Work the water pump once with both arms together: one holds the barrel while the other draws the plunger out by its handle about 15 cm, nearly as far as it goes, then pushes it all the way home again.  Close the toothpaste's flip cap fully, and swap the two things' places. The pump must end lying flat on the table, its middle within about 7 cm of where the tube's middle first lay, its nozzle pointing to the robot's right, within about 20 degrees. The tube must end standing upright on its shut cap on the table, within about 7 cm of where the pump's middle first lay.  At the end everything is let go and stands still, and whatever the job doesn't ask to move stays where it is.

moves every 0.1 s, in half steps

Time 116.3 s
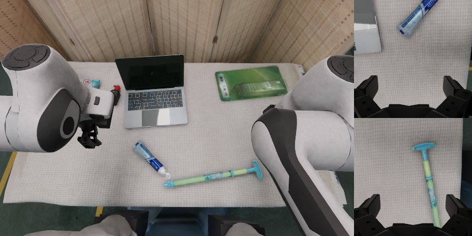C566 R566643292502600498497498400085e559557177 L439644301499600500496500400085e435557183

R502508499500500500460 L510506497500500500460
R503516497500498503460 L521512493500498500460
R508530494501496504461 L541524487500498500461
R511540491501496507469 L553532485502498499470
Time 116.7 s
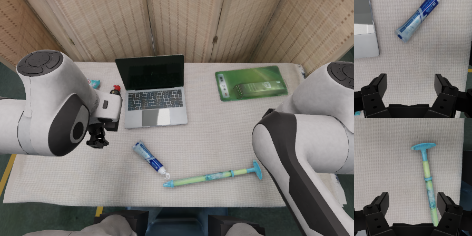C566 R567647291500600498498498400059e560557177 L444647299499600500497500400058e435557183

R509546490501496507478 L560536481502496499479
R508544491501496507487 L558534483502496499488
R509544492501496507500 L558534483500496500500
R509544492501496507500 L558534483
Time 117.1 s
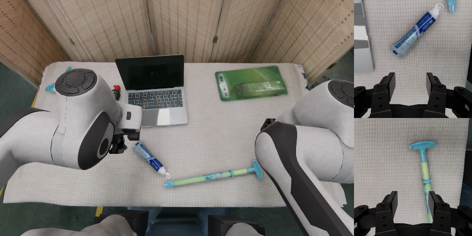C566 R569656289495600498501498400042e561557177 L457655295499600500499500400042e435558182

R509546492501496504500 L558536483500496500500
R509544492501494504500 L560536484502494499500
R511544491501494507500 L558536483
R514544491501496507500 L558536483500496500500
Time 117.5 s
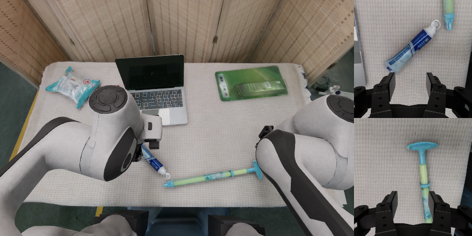C566 R571665287491600498505499400042e562556180 L469662291499600500502500400042e435557184

R512546493501496507500 L560536484
R509546492499496506500 L561536486500496500500
R509544492501496507500 L560536484
R509544492501496507500 L558536483502496499500
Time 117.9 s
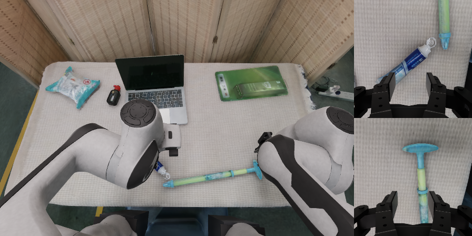C566 R573675285486599498508499400042e564554185 L481669287499600500505500400042e436554190

R509544490501496507500 L560534481
R511546491501496507500 L560536481502496499500
R509544492502496506500 L560536481
R509544492502494506500 L560536484500496500500
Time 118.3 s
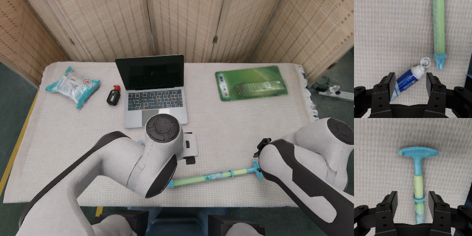C566 R576684282482598498512500401042e566552192 L493677283499600501507501400042e439552197

R508544494499494506500 L560534484
R509544492501496507500 L560534484500496500500
R511544494501496507500 L561536483499494498500
R509544492501496507500 L561536483
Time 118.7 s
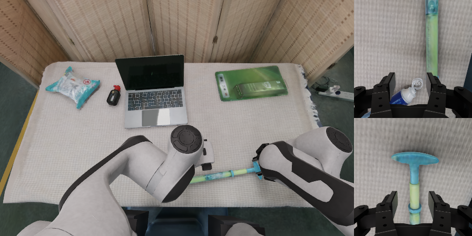C566 R578693280477597497515501401042e569550201 L506684279499600500510500401042e445550207

R506534495 L561536483500496500500
R504524499500498503500 L558534486
R503508500 L558534486502496499500
L551530489
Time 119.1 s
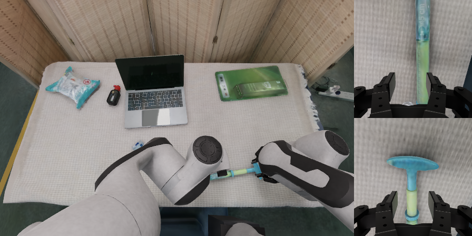C566 R578697279476597497516501401042e571550208 L518691275500600501513501401042e451550219

L533522493
L526516494
L526514494500498500500
L528516493
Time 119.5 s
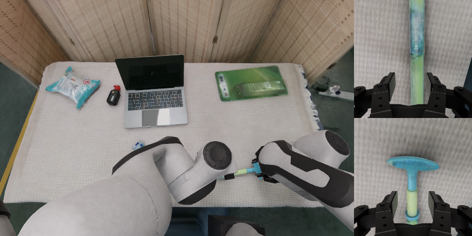C566 R578697279476597497517501401042e571550208 L523695273500600501514501401042e453551226

L522514498500498500500
L516510500
L513506497
L512506495
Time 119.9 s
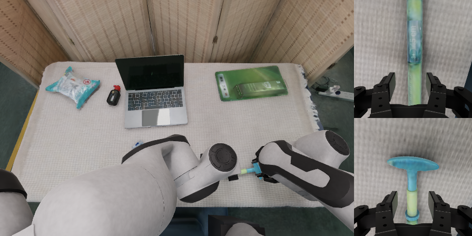C566 R578697279476597497517501401042e571550208 L526696273500600501515501401042e455552231

L513508497
L515510496
L513508497500498500500
L507504499
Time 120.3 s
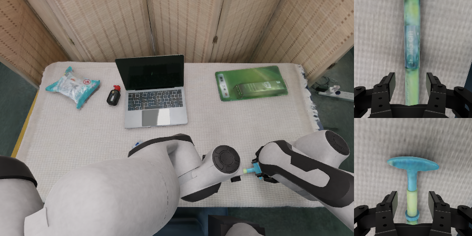C566 R579697279476597497517501401042e571550208 L528698272500600501515501401042e455553234

hold
hold
hold
R498518501 L502518499
R497536503500498500500 L500538497500498500500
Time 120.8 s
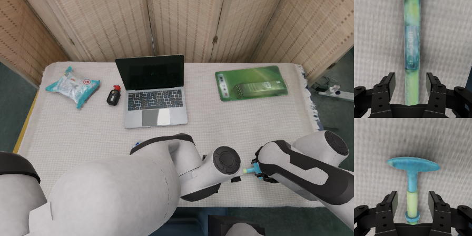C566 R578699279476597497517501401042e571550210 L528700272499600501516501401042e456554236

R496546501 L500546497
R497536503 L501536502
R498524504 L503524503
R500520503 L503520500
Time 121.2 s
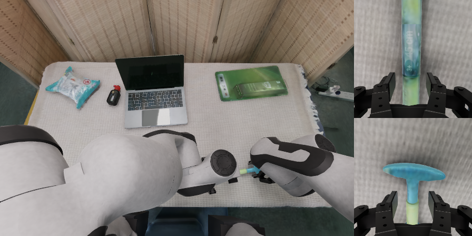C566 R578707280476597496517501402042e570550223 L528707271499600501516501401042e459557245

R498518501 L502518499
R498512501 L500512503
R498510501 L500512503
R500512500 L503514500
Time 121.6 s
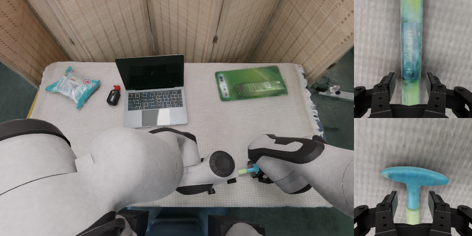C566 R578709280476597496517501402042e568551228 L528710271499600501516501401042e460558248

R500516500 L503516500
R498510501 L501508502
R497504503501498502460 L501504502500498500460
R496500501501498502460 L503502500500498500460
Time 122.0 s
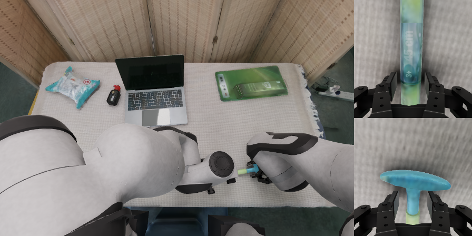C566 R578711280476597496518501402034e567552233 L528712271499600501517501401033e461560250

R497502500500500500462 L502502499500500500462
R497502500500500500471 L500500500500500500472
R497500500500502500480 L500500500500500500476
R497500500500502500484 L500500500500500500476
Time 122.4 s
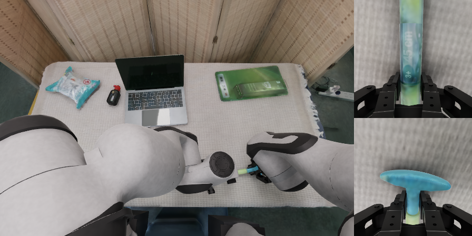C566 R578712280476597497518501402016e567552233 L528712271499600501517501401025e462560250

R497500500500500500484 L500500500500500500476
R497500500500500500484
R508496501 L500496500
R519490505 L498492501
R545480510 L500480503
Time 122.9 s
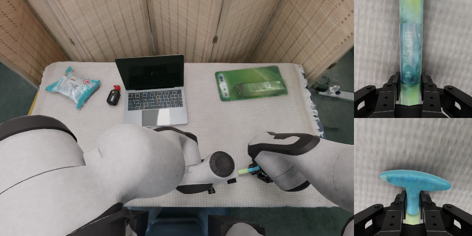C566 R581711280476597496518501402016e568552232 L529711272500600501517501401025e461559249

R561472514 L498472504
R568468513 L496468501
R564470512 L496470501
R563472513 L496472501
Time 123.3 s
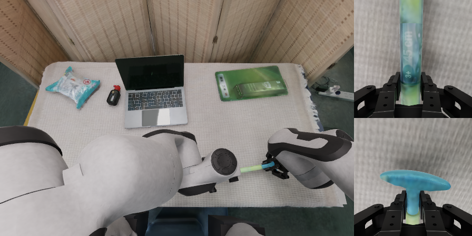C566 R592705283476597497518501402016e571551227 L529706272500600501517501401025e459557244

R566472513 L497472503
R566470513 L497472500
R560474510 L494474499
R539484506 L494484499
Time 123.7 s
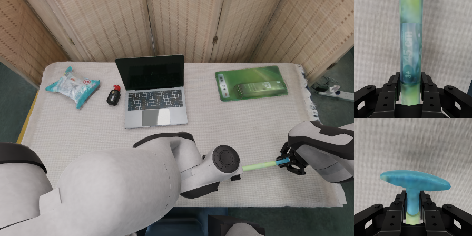C566 R606699286476597497518501402016e573551226 L529700273500600501517501401025e456554238

R532488504 L496488498
R532488504 L497488500
R536484506 L497484500
R529486504 L497486500
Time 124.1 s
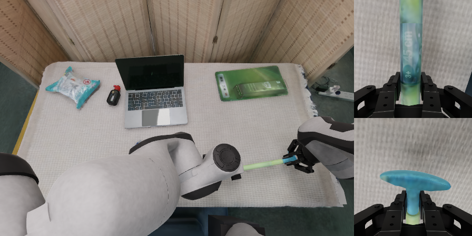C566 R611697287476597497518501402016e574551227 L529698273500600501517501401025e456553235

R520492502 L497492500
R513496500 L497496500
R516496500 L496496498
R516494500 L496494498
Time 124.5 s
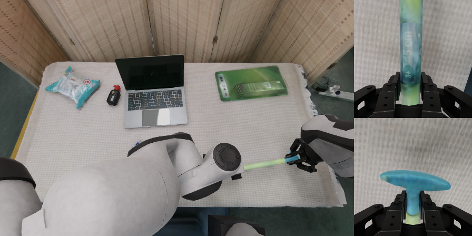C566 R613696288476597497518501402016e574552227 L529697273500600501517501401025e455553234

R521492501 L497492500
R520492502 L497492500
R518494500 L497494500
R512496498 L497496500
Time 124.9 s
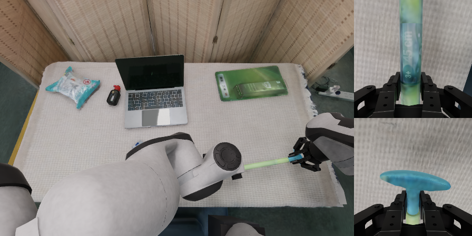C566 R616695289476597497518501402016e574552228 L529696273500600501517501401025e455552232

R506498498
R503498497
R503498497
R504498499
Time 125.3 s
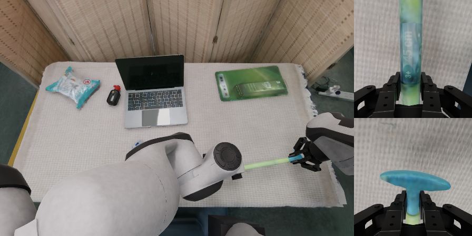C566 R616695289476597497518501402016e574552228 L529695273500600501517501401025e455552232

R504498499
R504498499
hold
hold
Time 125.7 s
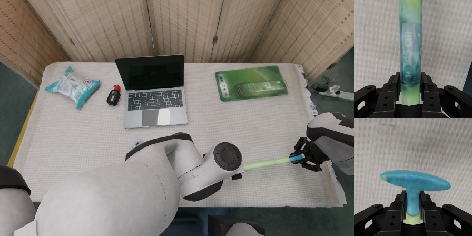C566 R617695289476597497518501402016e574552227 L529695273499600501517501401025e455552232

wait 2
R486500496
R471500493
R444500489
R429502486
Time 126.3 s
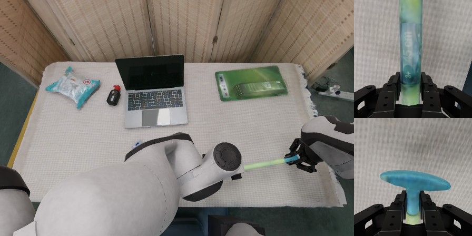C566 R612695288476597496518501402016e574551224 L528695273499600501517501401025e455552232

R425502484
R428502485
R430502485
R429502486
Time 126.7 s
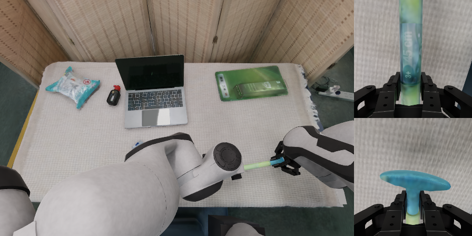C566 R595695285476597497518501402016e573550214 L528695273499600501517501401025e455552232

R458502490
R464502491
R463502489
R451504488
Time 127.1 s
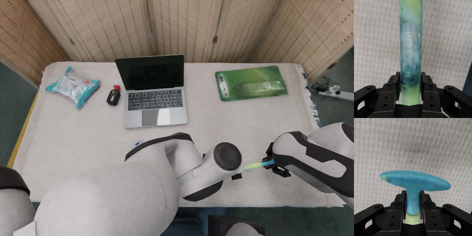C566 R588694284476597497518501402016e572550210 L528695273499600501517501401025e455552232

R470504491
R481504493
R479502494
R474502493
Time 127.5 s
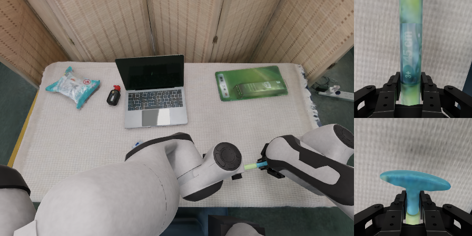C566 R582695283476597497518501402016e572550207 L529695273500600501517501401025e455552232

R478502492
R482502494
R482504494
R482504494
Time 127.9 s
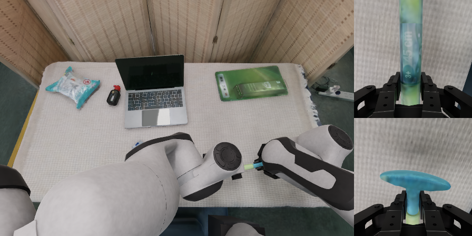C566 R579695282476597497518501402016e572550206 L529695273500600501517501401025e455552232

R486504493
R489502493
R492502494
R493502495
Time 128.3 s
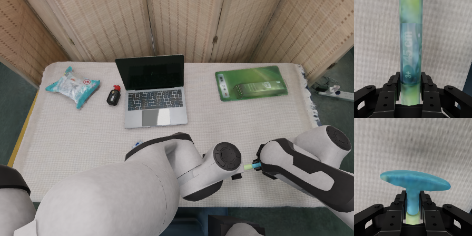C566 R578695282476597497518501402016e572550205 L528695273499600501517501401025e455552232

R493502495
R493502495
R493502495
R495502497
R495502497
R495502497
R495502497
R495502497
R495500497
R495500497
R495500497
R495502497
R495502497
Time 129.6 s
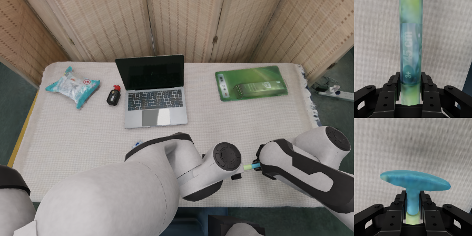C566 R578695282476597497518501402016e572550205 L528696273499600501517501401025e455552232

R495502497498500501540
R495500497498500501540
R496494498498500501540
R502486506502500499540 L497502497
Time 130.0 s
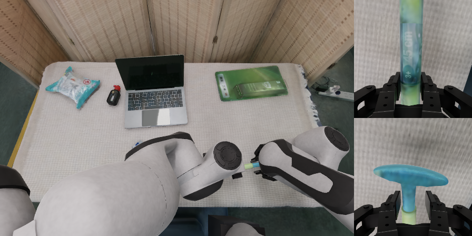C566 R577695281475597496518501402034e572550205 L529695274500600501517501402025e455552232

R505464503502500499532 L495504494
R506448501500500500524 L497502497
R497442503499504498515 L486500502500492500490
R488450505499506496507 L472500507500486500490
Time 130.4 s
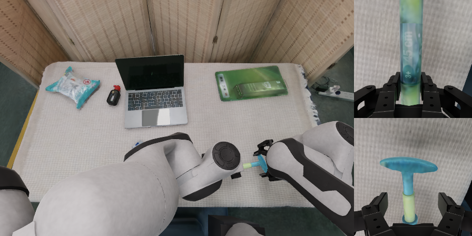C566 R576684281476597497517501401066e570552192 L527695274499600501521501402025e454552231

R471472506498506491500 L447500515500478500490
R461486503497510490500 L436500517502472499490
R454496504495512488500 L430500519502470499490
R452496508498512488500 L433500516500470500490
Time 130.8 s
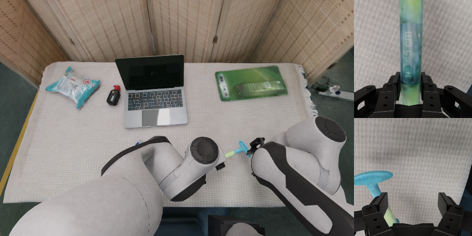C566 R567682281483598495510497401066e568553188 L514695278499600501541501409025e452551224

R452494511500512490500 L434500518499470498490
R452494508498514488500 L434500518500468500490
R451494510498514488500 L430500516500470500490
R451494510497512490500 L433500516500470500490
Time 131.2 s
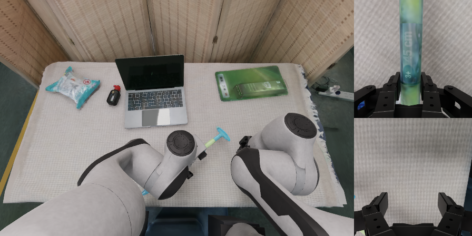C566 R557681282491599495500495400066e565553188 L499695282499600500562501421025e449550218

R451494510497512490500 L433500519500468500490
R451496510497512490500 L433500519500470500490
R446498511497512490500 L434500518500470500490
R446500511497514490500 L433500516500468500490
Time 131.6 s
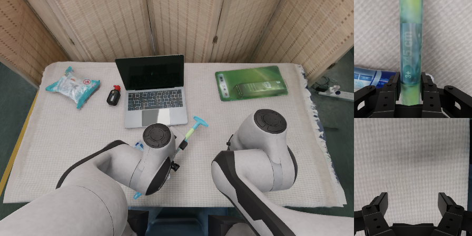C566 R547680283497600493491493401066e563552191 L487696286499600500577501436025e447550215

R442504512495514488500 L433498516500470500490
R439510511495514488500 L432498518500470500490
R438512510495514488500 L432500518500468500490
R439512511497514487500 L433500516500470500490
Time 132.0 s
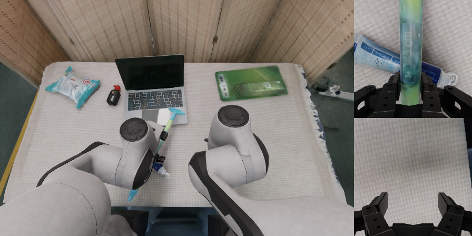C566 R533682284506599489478491403066e559550201 L471695290499600500591501459025e446550213

R438512513497514487500 L434500518500470500490
R438514513497514487500 L433500519501470502490
R438514513495516488500 L433500519501470502490
R439512511495516488500 L433500516500468500490
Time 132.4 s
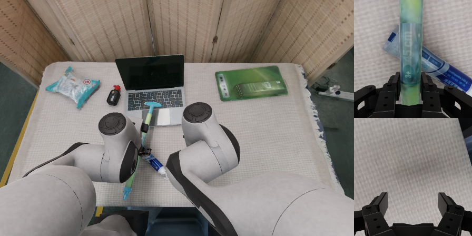C566 R522685285513598486468491406066e554549211 L458695294499600500598501479025e446550214

R438510513497514487500 L433500516500468500490
R438512513496514485500 L432500518500470500490
R436514511494514487500 L434502518498470501490
R438514513495514488500 L434502521498470501490
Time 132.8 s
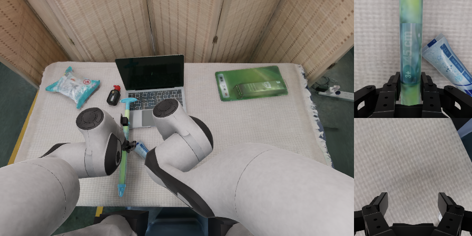C566 R507688286521596480456491411066e549552227 L442695298499600500600501506025e445550217

R441512513497514487500 L434502521500470500490
R438512510497514487500 L434502521500470500490
R434514511497516487500 L434502518500470500490
R436514514495516488500 L436502520500470500490
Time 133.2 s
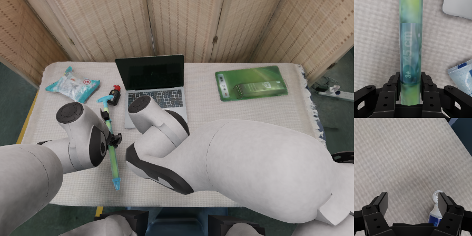C566 R494691287528593475445494417066e544556240 L428695303499600500596501530025e442550223

R438514513494514487500 L434502521500470500490
R438512513496514485500 L433502519497468500490
R438514513497514487500 L434502521497468500490
R441514513497514490500 L437500518500472500490
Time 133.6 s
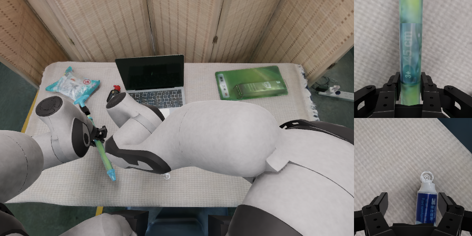C566 R481693287533589469436497423066e537564252 L413695307500600500586501552025e438550229

R466510512496508493500 L465502511500484500490
R473508512499506493500 L471502509500486500490
R471506509499508493500 L469502510500484500490
R467508507498508494500 L461502512498484501490
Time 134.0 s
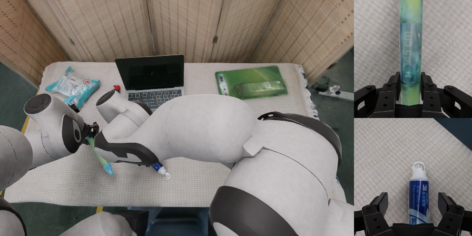C566 R475695288536587465432499427066e533569257 L405695309499600500579501562024e435550232

R474508509498506494500 L472504507497488500490
R485506510 L482502507499490498490
R487504506500502497500 L483500504500492500490
R489504506 L483500501500492500490
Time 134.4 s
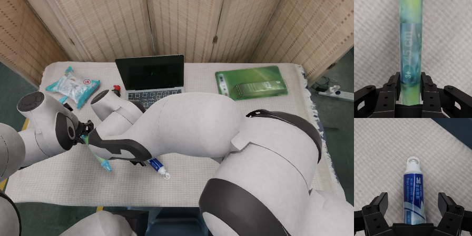C566 R471695289537585464430500429066e530572259 L401695310499600500574501567024e432551234

R492506506499502498500 L488502505500494500490
R492504509 L487502506500494500490
R492504506499504498500 L487502503500494500490
R494504505 L488502502
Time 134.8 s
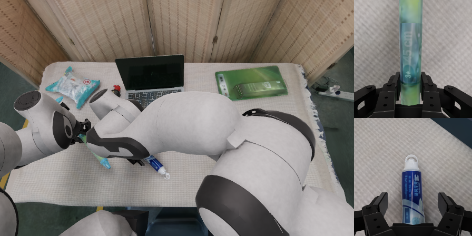C566 R470696289538585463429500430066e529573260 L399695311499600500571501570024e431551235

R497504505 L493502501499498498490
R499504506
R498502504e492500494
R498502504e492500494
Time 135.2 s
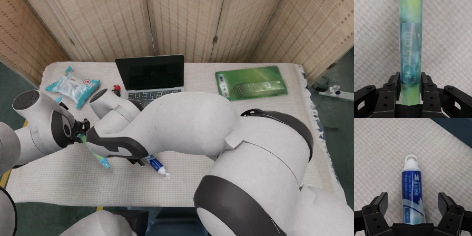C566 R470696289538585462429501430066e529574260 L398695311500600499571501571024e431551235

R498502504
hold
hold
hold
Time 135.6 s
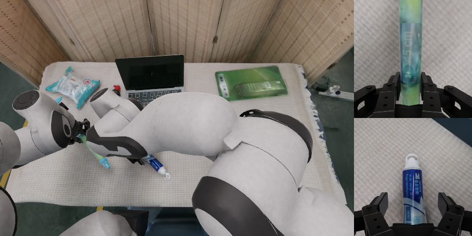C566 R470696290537585462428500430066e528574260 L398696311500600499571501571024e431551235

hold
hold
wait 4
R508510491500496500500
R519522482500492500500
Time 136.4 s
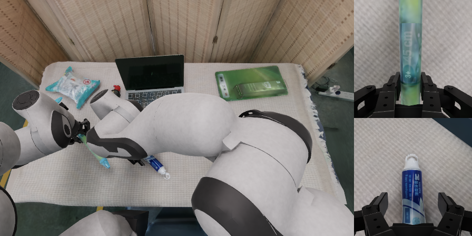C566 R470697289538585462429500429066e528574260 L398696311500600499571501571024e430551235

R518536485502492499500
R509536495
R500532503
R498526501
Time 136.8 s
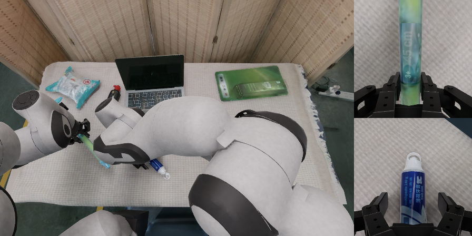C566 R473705287539585464432501427066e527575261 L398696311500600499571501571024e430551235

R500516500
R500512500
R500514503
R500518503
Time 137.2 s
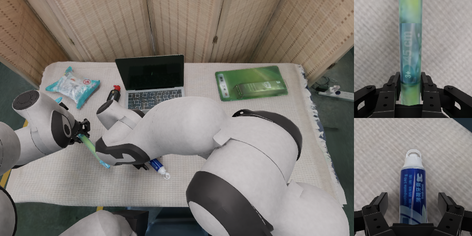C566 R473707287539585464432501427066e526576262 L398696311500600499571501571024e430551235

R498516501e487506497
R498510501e489502493
R497506500500500500460
R500504500498500501460
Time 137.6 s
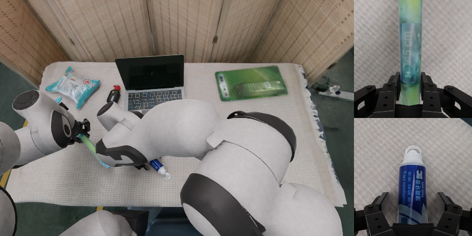C566 R473710287540585464432501427058e524577262 L398696311500600499571501571024e430551235

R501504502498500501460
R500504500500500500460
R499502498500500500460
R499502498500500500464
